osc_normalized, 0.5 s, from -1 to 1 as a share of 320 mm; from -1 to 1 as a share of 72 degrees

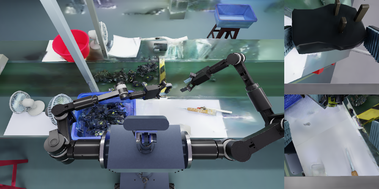R 433 -260 346, 4 56 -83, 88 -41 -24, 84. L 452 -173 282, 38 -85 -36, 27 -27 93, 78. Camera -140 7 1266, 49 1 -87, 0 -100 -1

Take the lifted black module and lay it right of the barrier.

[0.067, 0.135, -0.074, 0.100, 0.037, -0.002, -1.00, 0.000, 0.000, 0.000, 0.000, 0.000, 0.000, -0.68]
